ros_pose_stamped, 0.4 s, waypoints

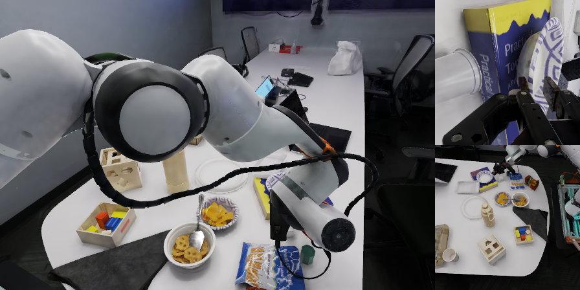R 654 -367 91, 76 33 -56, 52 20 83, 24. Camera 36 -407 677, 76 38 -53, 42 -91 -4
pose: {position: {x: 0.6543, y: -0.3670, z: 0.0906}, orientation: {x: 0.494, y: 0.731, z: 0.396, w: 0.253}}
gripper: {position: 0.0237}

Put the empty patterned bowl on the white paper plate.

pose: {position: {x: 0.6732, y: -0.3595, z: 0.0732}, orientation: {x: 0.488, y: 0.735, z: 0.393, w: 0.258}}
gripper: {position: 0.0238}
